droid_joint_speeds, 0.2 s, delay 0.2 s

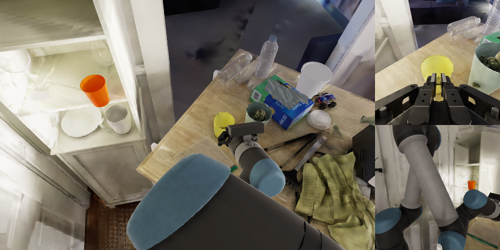R joints -237 -71 136 -201 -52 -31, 520 -278 122, 83 -15 -54, -17 -99 0, 8. Camera 149 -4 793, 54 -17 -82, -32 -95 -1

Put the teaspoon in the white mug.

[-0.12, -0.61, 0.03, 0.65, 0.09, -0.11, 0.99]
